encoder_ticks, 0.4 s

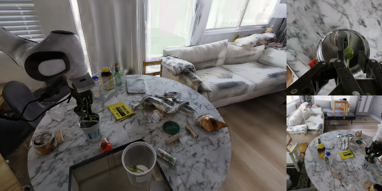R joints -5 -3 -1 -143 0 141 50, 460 -52 143, -1 0 -100, 83 55 -1, 31. Camera 232 -521 576, 66 48 -58, 59 -81 0
1988,2012,2035,418,2045,3654,2612,31

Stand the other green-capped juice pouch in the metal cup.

1932,1948,1983,444,2038,3569,2549,31
